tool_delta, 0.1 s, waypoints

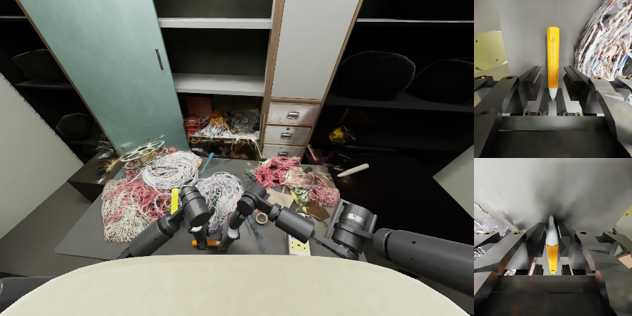R -71 777 271, -29 96 1, -2 1 -100, 17. L -136 744 273, 1 100 -1, 1 1 100, 34. Base. Camera 800, 0 68 73, 100 0 0

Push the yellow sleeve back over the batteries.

R498500499500501500483 L602501477500501500501 B500500499
